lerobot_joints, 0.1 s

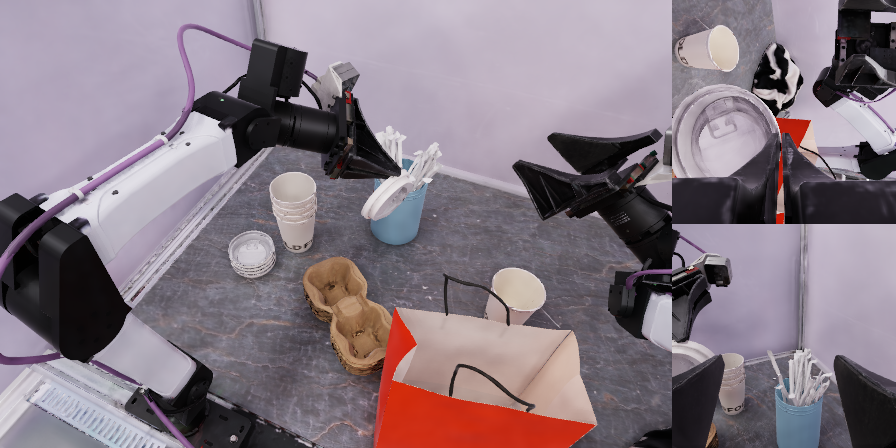R joints 13 100 61 76 -46 30, 403 -66 375, 35 83 44, 92 -38 -1, 85. L joints -7 80 77 -26 48 -50, 333 118 339, 49 -81 -32, -10 -41 90, 3. Camera -119 -2 733, 61 27 -74, 41 -91 0
{"right_j1.pos": 13.5, "right_j2.pos": 99.6, "right_j3.pos": 61.4, "right_j4.pos": 76.3, "right_j5.pos": -46.1, "right_j6.pos": 30.1, "right_grip.pos": 99, "left_j1.pos": -7.3, "left_j2.pos": 79.5, "left_j3.pos": 76.9, "left_j4.pos": -26.3, "left_j5.pos": 47.8, "left_j6.pos": -50.0, "left_grip.pos": 3}

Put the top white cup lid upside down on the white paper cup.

{"right_j1.pos": 13.5, "right_j2.pos": 99.6, "right_j3.pos": 61.4, "right_j4.pos": 76.3, "right_j5.pos": -46.1, "right_j6.pos": 30.1, "right_grip.pos": 100, "left_j1.pos": -11.2, "left_j2.pos": 87.6, "left_j3.pos": 81.9, "left_j4.pos": -6.0, "left_j5.pos": 49.6, "left_j6.pos": -74.0, "left_grip.pos": 0}
